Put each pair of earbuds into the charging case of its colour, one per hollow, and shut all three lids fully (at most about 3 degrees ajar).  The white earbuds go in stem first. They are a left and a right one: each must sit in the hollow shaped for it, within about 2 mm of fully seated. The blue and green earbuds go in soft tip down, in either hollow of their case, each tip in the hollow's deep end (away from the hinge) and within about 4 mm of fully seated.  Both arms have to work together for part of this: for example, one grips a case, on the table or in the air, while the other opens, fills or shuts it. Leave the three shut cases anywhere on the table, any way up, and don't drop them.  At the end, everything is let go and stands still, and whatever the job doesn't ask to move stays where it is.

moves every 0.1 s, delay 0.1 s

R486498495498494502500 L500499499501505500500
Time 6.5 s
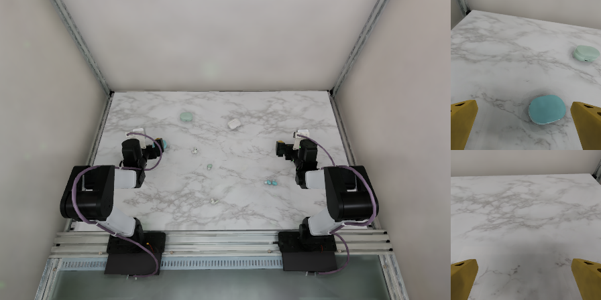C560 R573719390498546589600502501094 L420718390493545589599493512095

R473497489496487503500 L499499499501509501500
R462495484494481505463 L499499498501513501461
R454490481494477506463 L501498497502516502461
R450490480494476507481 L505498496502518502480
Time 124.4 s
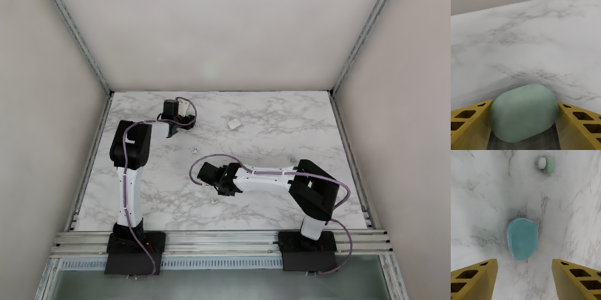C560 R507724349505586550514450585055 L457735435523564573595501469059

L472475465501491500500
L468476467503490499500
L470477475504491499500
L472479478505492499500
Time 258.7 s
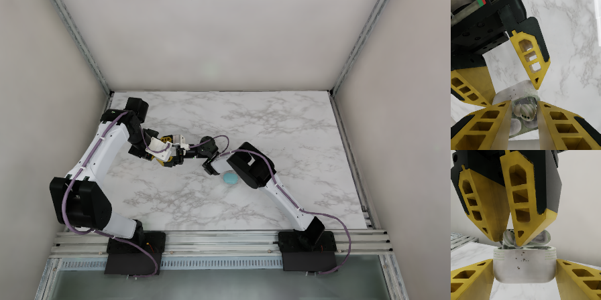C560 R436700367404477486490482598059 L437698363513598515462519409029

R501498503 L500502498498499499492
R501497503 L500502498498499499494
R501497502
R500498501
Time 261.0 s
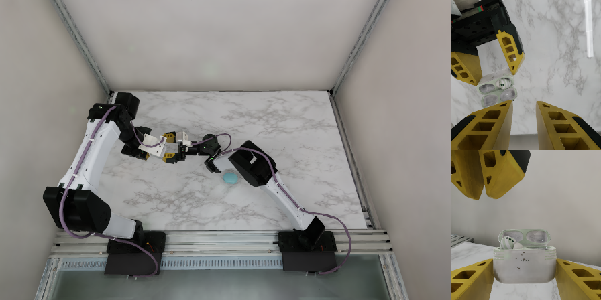C560 R440699372403476490494482598059 L436688356517598513475517405023

R516497521500501499500 L508495522518476490500
R514496517500501499500 L510497526519475490516
R513495517500501499500 L511497528520475490516
R514494519500502499500 L515497530521475490509
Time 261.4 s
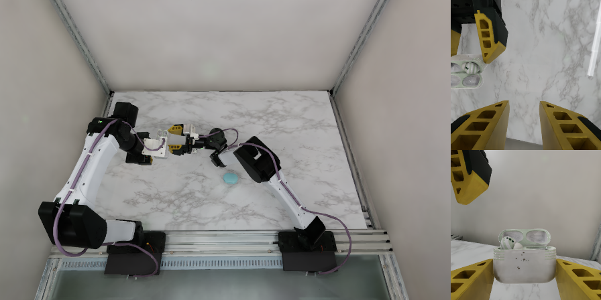C560 R445699381403476496500482598059 L438692356521595523499524403034

R515494519500502499500 L515496532522475490500
R516494519500502499500 L515495534522474491500
R515495519 L514495536522472491500
R515496518500501498500 L513495538523471492500
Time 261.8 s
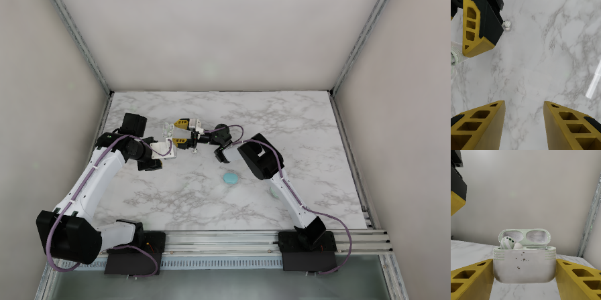C560 R450698387403475500505481598059 L443697356523592533519528406039

R514497517499501498500 L512494539524470492500
R514500516499501497500 L512493540525470491500
R513500516499501497500 L513490541526469490500
R513500516498501497500 L513489542526469490500
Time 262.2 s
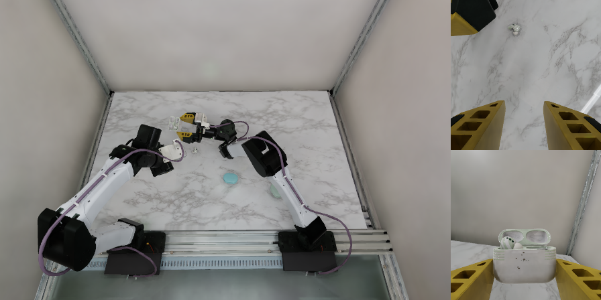C560 R456696395403475505510480597059 L450706359520588544544532416039

R513499516498501497500 L514487543527468489500
R513499516498501497500 L514488543527468488500
R513499515498501497500 L515492542526467488500
R513500515498501497500 L514493542525467488500
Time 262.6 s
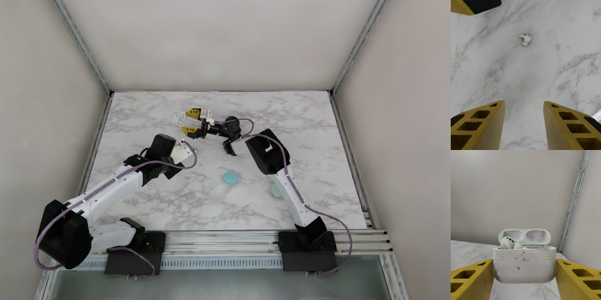C560 R460695400404474509514479597059 L456711362514581557564536432039

R512500515497501497500 L515492542526467487500
R512501514497501497500 L514490541527467486500
R511501514497501497500 L514489539527467485500
R511501513497501497500 L513488537527467485500
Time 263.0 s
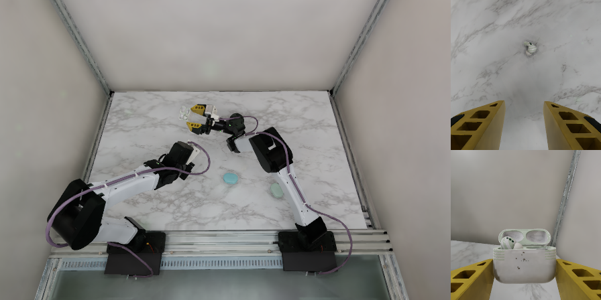C560 R465694405404474513518479596059 L462718367504575565580537453039

R511501512497502497500 L513488536527467485500
R511501511497502497500 L512488535527467485500
R511501510497502497500 L513485535527467484500
R510503510496503497500 L514481537528468483500
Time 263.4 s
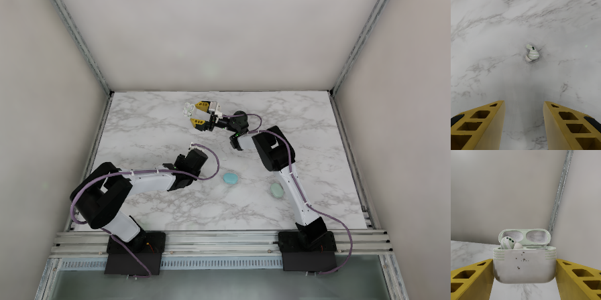C560 R469693409405474516522479595059 L465727370491570571591535477039

R511506510496503497500 L514479537529468483500
R510509509495504496500 L512481534528468484500
R510511509495504496500 L509482529526470485500
R507513507495503496500 L506480524524476488500
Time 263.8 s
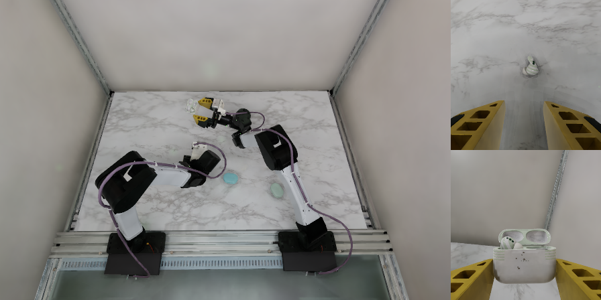C560 R472691411405473518524478594059 L470730376479563575596526505039

R506514507495503496500 L501481520521478491500
R506515506495503496500 L499484517519479493500
R506515506495503496500 L499487516518480495500
R505514505495503496500 L498487513516483497500
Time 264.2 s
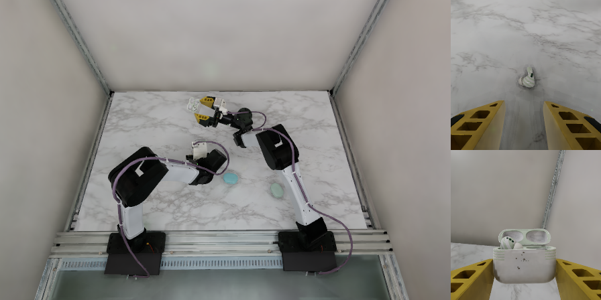C560 R473690412406473519526478594059 L471730379473558577596516522039

R505513505495502496500 L497487512515483497500
R505513505495502496500 L496487512516482497500
R505513505495502496500 L497487513517481496500
R504513504495502496500 L497487511515485499500
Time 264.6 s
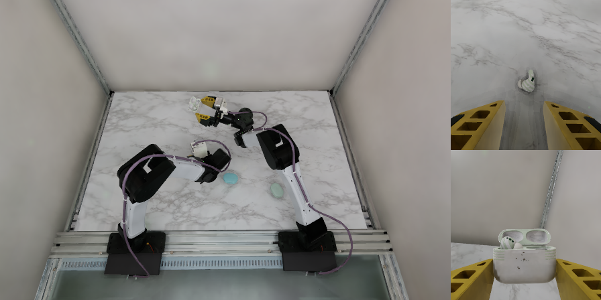C560 R474690413406473521527478594059 L471732381465556575592507538039

R503514504495502496500 L496485508513490501500
R503514503495502496500 L497484507512493503500
R502514503495501496500 L498483508511495503500
R502514502495501496500 L499483508511496504500
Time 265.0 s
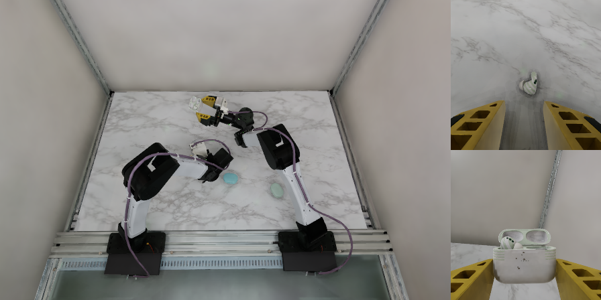C560 R475690413406473522528478594059 L470733381461555573589503545039

R502512502496501497500 L500483509510497504500
R502509502497501498500 L500485508510497504500
R501504501 L499487507508497503500
L497491505506498503500
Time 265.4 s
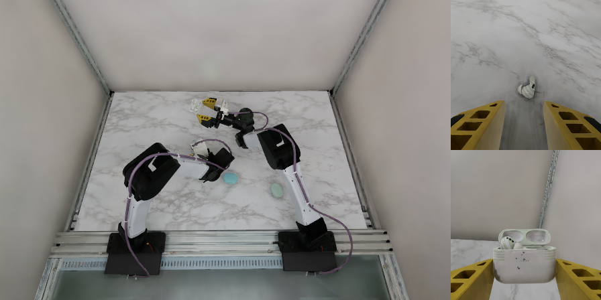C560 R475694414406477524528482594059 L471731382459552575588502547039

L498493504505498502500
R500498499 L499495503503499501500
L500498502
L501499501
